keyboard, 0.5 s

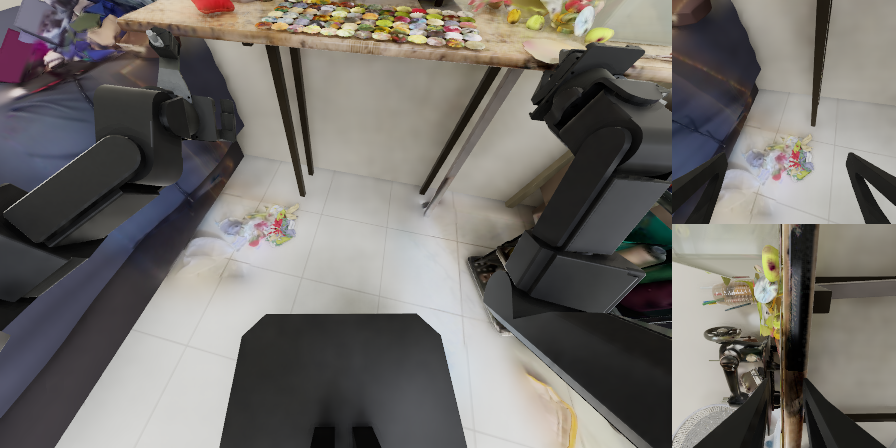R 390 158 419, 20 1 98, 0 100 -1, 27. L -259 241 388, -11 53 84, 99 14 4, 99. Base. Camera 157, 1 86 51, 100 -1 0

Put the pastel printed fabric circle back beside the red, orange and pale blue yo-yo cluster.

R> w1 x20
